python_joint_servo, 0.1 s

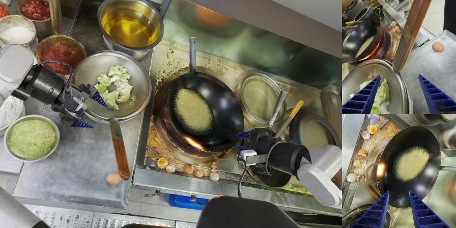R joints -107 -108 93 -126 77 -51 17, 385 -259 282, 38 32 -87, 80 36 48, 41. L joints -59 74 -59 -63 -30 -83 46, 388 227 210, -11 -85 -52, -82 37 -43, 78. Camera 112 224 963, 40 -28 -87, 10 -93 35
right.servo_j([-1.861, -1.881, 1.615, -2.204, 1.346, -0.888, 0.302])
right.gripper.move(0.041)
left.servo_j([-1.022, 1.299, -1.038, -1.106, -0.530, -1.448, 0.798])
left.gripper.move(0.078)

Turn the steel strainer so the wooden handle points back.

right.gripper.move(0.042)
left.servo_j([-1.235, 1.260, -1.103, -1.154, -0.742, -1.494, 0.709])
